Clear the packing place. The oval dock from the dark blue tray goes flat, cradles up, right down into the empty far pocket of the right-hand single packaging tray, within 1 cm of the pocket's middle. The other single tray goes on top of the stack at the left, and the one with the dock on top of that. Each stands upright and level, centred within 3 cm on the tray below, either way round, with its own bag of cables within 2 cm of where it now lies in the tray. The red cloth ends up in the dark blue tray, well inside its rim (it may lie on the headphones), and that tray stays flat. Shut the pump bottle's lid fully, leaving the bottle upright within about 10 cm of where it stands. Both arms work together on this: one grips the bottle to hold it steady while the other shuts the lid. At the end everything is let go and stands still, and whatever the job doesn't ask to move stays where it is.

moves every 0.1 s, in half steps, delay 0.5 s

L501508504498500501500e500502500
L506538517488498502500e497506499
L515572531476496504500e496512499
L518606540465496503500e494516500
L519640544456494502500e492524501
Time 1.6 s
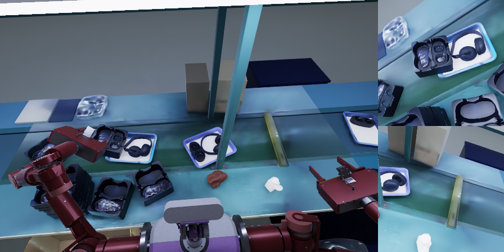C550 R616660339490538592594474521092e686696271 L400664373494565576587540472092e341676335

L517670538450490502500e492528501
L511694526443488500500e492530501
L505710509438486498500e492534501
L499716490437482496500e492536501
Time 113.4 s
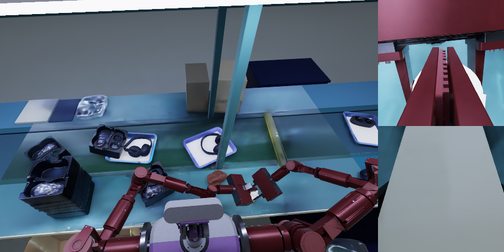C550 R588797362448584481536501407050e678679325 L591778363586547519522500402000e435731360

L500506500
L500506500
L500506500
L500506500
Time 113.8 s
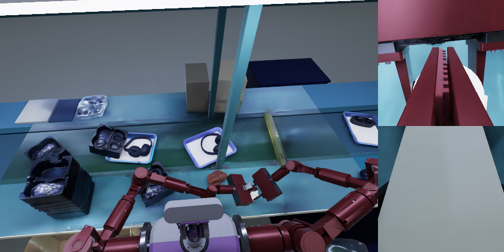C550 R588797362449584481536501407050e678679325 L591778363587546519521500402000e435732360

L499506498
L497504499e497510497
hold
L500504500
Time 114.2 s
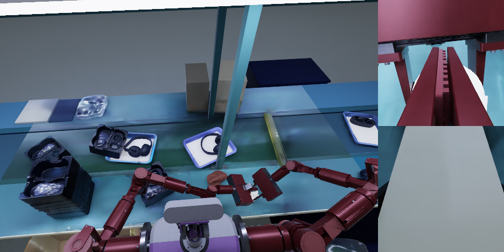C550 R588797362449584481536501407050e678679325 L591778363587546519521500402000e435733360

L500504500
hold
hold
L498504501
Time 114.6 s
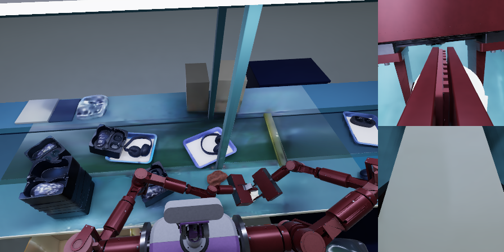C550 R588797362449584481536501407050e678679325 L591778363587546519521501402000e434733360

L498504501
L497480499
L496456499498500501500
L472444497498500501540
L451436492500500500540
L437436490500500500540
L435438488502500499522
L460464495502500499510
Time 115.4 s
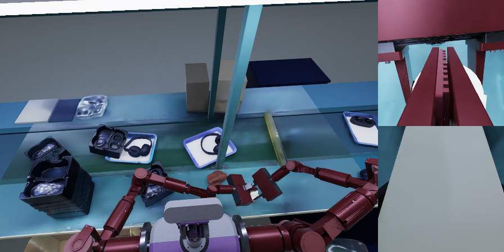C550 R588797362449584481535501406050e678679325 L590776363586547519521499402000e432731361

L490490501
hold
hold
hold
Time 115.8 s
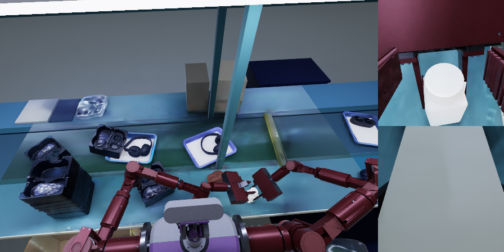C550 R588797362449584481535501406050e678679325 L579763360586547518521500402060e425723365

hold
R510496505
R520490510
R523486513500502500490
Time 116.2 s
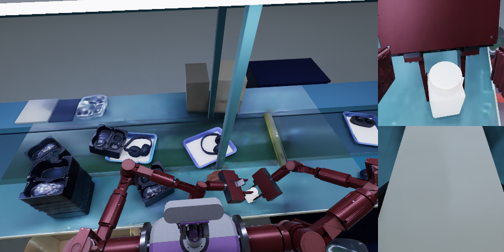C550 R588797362449584481535501406050e678679324 L577761360587546519521500402062e422721366

R521486512
R513492508
R516496509
R523498511
R515500507
R515500507
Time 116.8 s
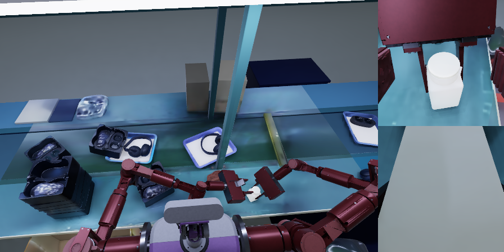C550 R593795364449584481535500406050e679679322 L577761360587546519521500402062e422721366

R522500509
R515500507
R515502507
R523502511
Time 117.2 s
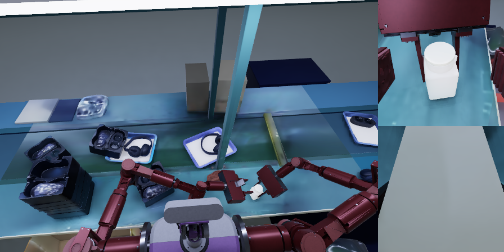C550 R596794366449584481535500406050e680679320 L577761360587546519521500402062e422721366

R515500507
R515502507
R523502511
R515502507
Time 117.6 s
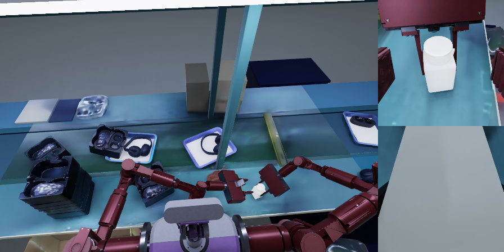C550 R600794368449584481535500406050e680680320 L577761360587546519521500402062e422721366

R510506503
R510510505
R510514505
R508514504
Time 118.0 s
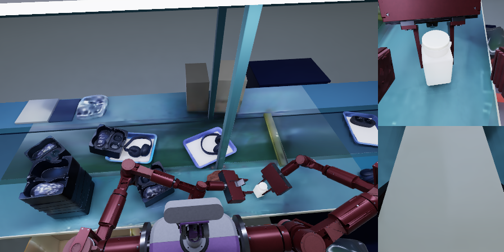C550 R604795370449584481535501406050e680680319 L577761360587546519521500402062e422721366

R503508503
R500502500
R502502499499500498530
R500502500500500500530
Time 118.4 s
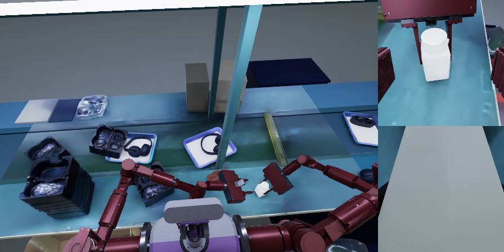C550 R606797371449584481535501406050e681681319 L577761360587546519521500402062e422721366

R500500500500500500521
hold
hold
hold
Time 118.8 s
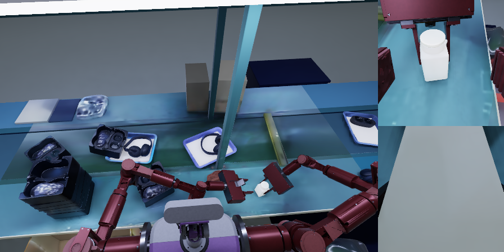C550 R606797372448584481535501406059e680681320 L577761360587546519521500402062e422721366

R517474507
R532448512
R537436517
R537436515
R546428512
R556420508
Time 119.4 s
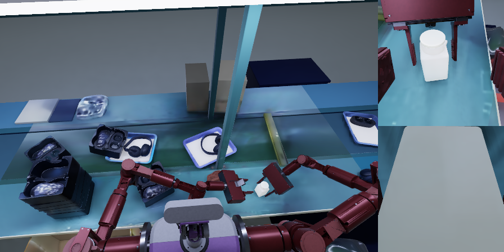C550 R608796371449584480535500406079e681681319 L577761360587546519521500402062e422721366

R534450507
R508486504
hold
hold
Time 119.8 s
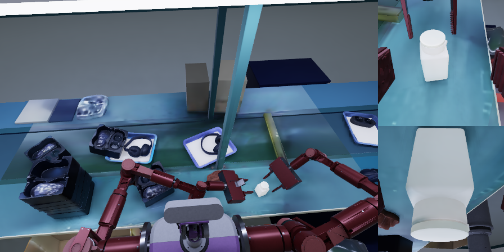C550 R618780374449584481536500407079e683680312 L577761360587546519521500402062e422721366

hold
L481512525498492505500e492496503
L435540583491474518500e470486506
L378568637486454532500e450476509
